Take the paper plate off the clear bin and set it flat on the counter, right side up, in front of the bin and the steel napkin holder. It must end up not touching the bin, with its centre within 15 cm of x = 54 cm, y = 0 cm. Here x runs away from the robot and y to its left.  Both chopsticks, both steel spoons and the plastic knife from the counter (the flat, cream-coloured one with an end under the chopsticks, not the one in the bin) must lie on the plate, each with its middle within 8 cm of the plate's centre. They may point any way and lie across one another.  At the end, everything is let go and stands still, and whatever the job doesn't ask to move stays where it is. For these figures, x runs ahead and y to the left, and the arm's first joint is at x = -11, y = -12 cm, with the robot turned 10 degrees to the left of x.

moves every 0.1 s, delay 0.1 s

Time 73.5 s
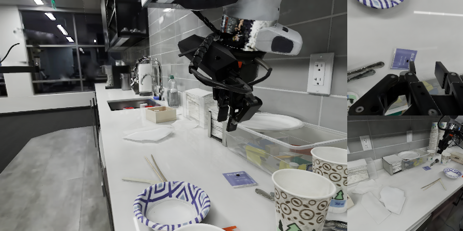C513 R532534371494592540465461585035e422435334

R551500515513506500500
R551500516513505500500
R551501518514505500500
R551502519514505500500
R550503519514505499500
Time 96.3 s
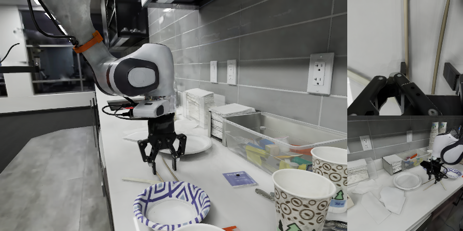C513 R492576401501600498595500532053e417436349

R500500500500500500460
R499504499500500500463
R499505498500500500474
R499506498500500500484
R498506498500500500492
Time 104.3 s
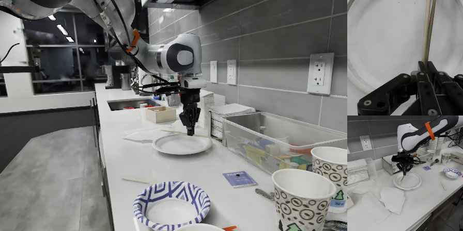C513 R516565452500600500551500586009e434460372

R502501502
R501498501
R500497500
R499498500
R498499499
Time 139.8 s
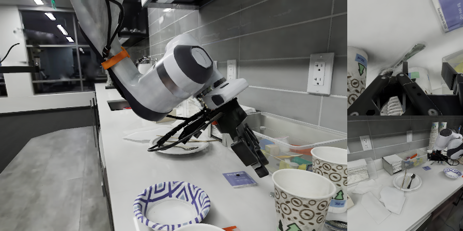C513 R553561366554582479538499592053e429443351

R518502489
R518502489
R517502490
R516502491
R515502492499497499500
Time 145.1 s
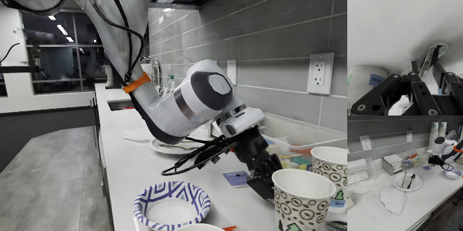C513 R559574353547581464562498578023e438454361

R490504500499503501482
R491504500499503501487
R491504500499503501487
R491504500499503501487
R491504500499503501490
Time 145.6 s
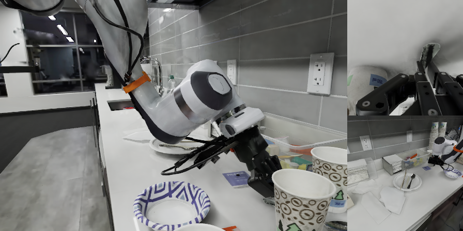C513 R559574353547581464563498578013e438454361

R492504500
R492504499
R493504499
R494504499
R495504499
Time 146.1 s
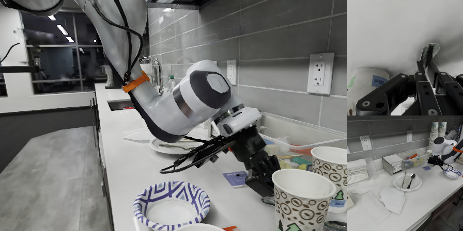C513 R558574354546580462565499576013e437454361

R495504499
R495504498
R495504498
R495504499
R495504498
R495504499
R495504498
R495504498
R494498499
R492491500
R489483504
R488475508
R486469517
R484464524
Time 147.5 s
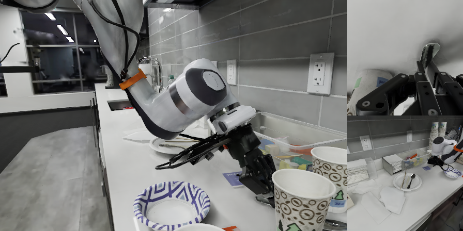C513 R554573355544581461565501576013e435452361

R481464530
R479466534
R478470535
R479472535501498498490
R480475534501497498490
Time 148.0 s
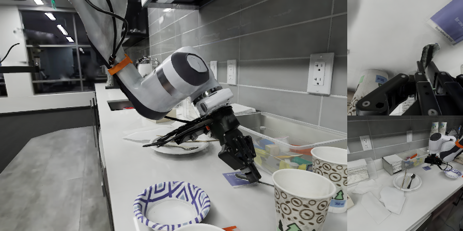C513 R545565370544581462565501576013e426446361

R481476534501496498490
R481477535501496498490
R481478537501496499490
R481479538501496499490
R481480539502496499490
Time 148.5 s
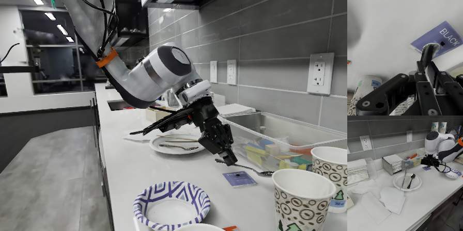C513 R536562384545582463562501578013e421443361

R482480539502497498490
R482481539502497498490
R483482539501497498490
R484482540501497498490
R485483541502497498490
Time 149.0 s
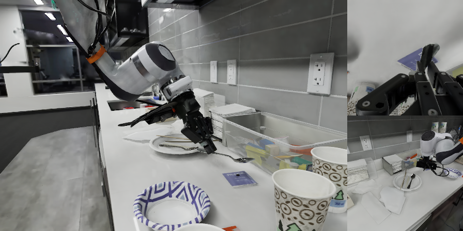C513 R526560399546582465559501581013e416442362

R486483542502497498490
R487484543502498499490
R487485543502498499490
R487487545502498499490
R488489545502498499490
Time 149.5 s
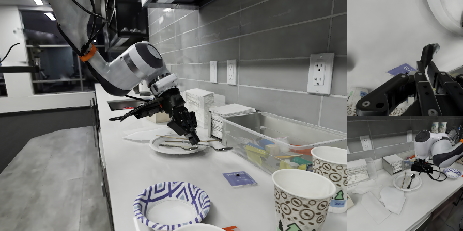C513 R516559414547582468555501583013e413442365

R488492546502498499490
R489494546
R490497547501498498490
R491498548
R492501548501498498490
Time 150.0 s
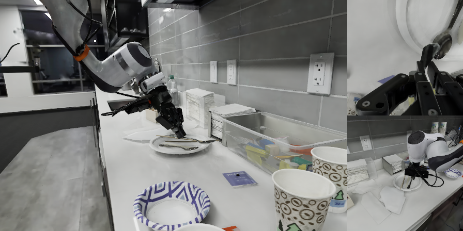C513 R506558429547583470552501585013e410443368

R493502547
R495503544
R497504541
R499506537
R501507534
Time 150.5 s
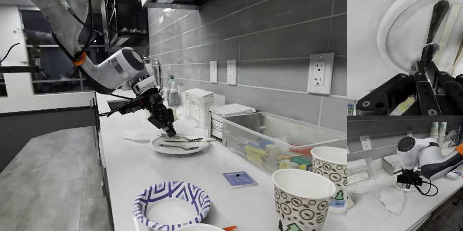C513 R498562442548583471550501586013e408447375

R505503525
R506504522
R507504520
R507502518
R508503517
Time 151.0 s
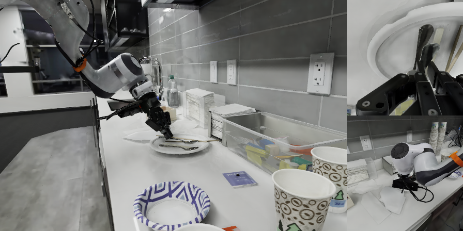C513 R496566448548583471551501586013e408451380

R508504515
R508504514
R509502513
R509502513
R509502512
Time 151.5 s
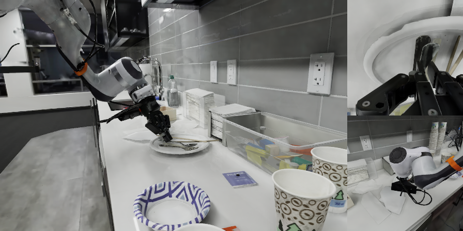C513 R495569450548582470551501586013e408454382

R509503512
R510502512
R510499513503500499490
R510497513503499499490
R510497513503499499490
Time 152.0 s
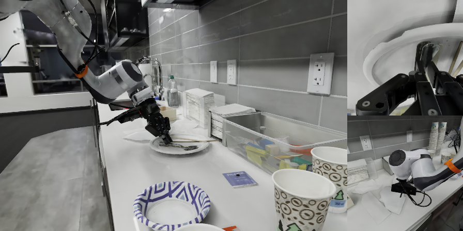C513 R495571450548582469551502586013e409455383

R510497513503499499490
R510497513503499499490
R509497511503499499490
R508498507
R506500503
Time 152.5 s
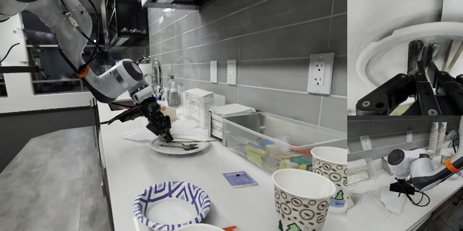C513 R496570453549582472551499586013e409455384

R504500501
hold
hold
hold
hold
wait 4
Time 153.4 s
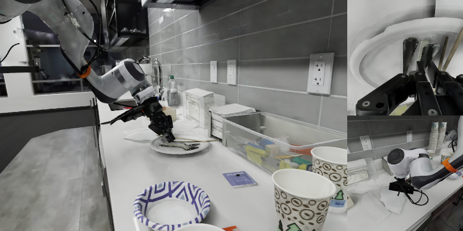C513 R498571453549582472551499586013e409456384

hold
hold
R499499499500500501514
R499499499500500501509
R499498499500500500509
